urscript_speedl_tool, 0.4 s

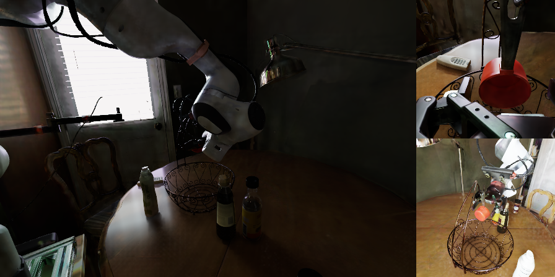R -53 214 659, -48 44 76, 85 1 53, 89. Camera 466, -1 27 96, 100 5 0

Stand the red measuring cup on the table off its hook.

speedl(in_tool([-0.002, -0.001, 0.001, 0.00, 0.00, 0.00]), a=5)
rq_move(0)
